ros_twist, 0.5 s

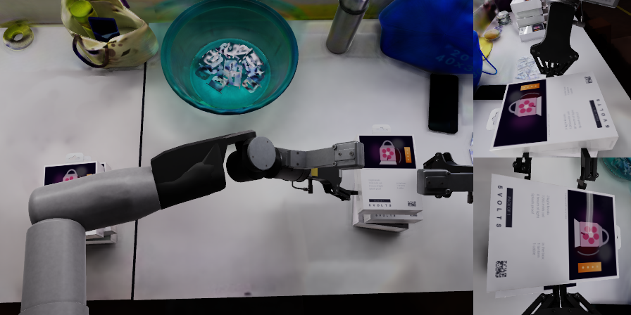R 384 -395 188, 33 38 -86, 94 -5 34, 0. L 388 -255 181, 4 -82 -56, -99 5 -14, 70. Camera 147 -9 1021, 32 -1 -95, -2 -100 0

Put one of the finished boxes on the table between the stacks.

right_twist: {linear: {x: 0.020, y: 0.048, z: -0.003}, angular: {x: -0.02, y: 0.01, z: 0.12}}
right_gripper: {position: 0.000}
left_twist: {linear: {x: 0.006, y: 0.049, z: 0.000}, angular: {x: 0.01, y: 0.00, z: 0.13}}
left_gripper: {position: 0.070}
